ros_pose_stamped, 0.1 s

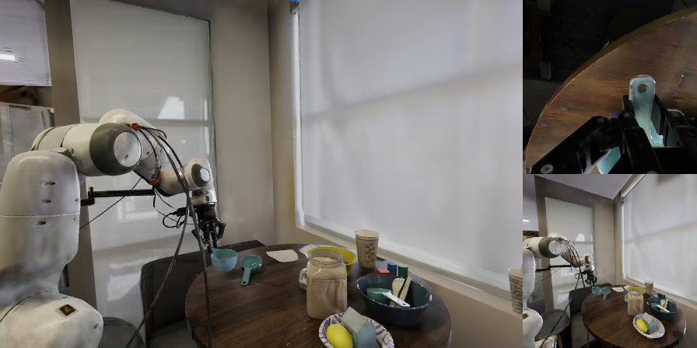R 418 369 81, 6 -24 -97, 98 20 1, 22. Camera 167 -556 418, 45 89 -6, 89 -45 -3
pose: {position: {x: 0.4176, y: 0.3686, z: 0.0806}, orientation: {x: 0.627, y: 0.769, z: -0.073, w: 0.099}}
gripper: {position: 0.0218}

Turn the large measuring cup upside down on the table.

pose: {position: {x: 0.4097, y: 0.3599, z: 0.1044}, orientation: {x: 0.622, y: 0.782, z: -0.032, w: 0.007}}
gripper: {position: 0.0000}
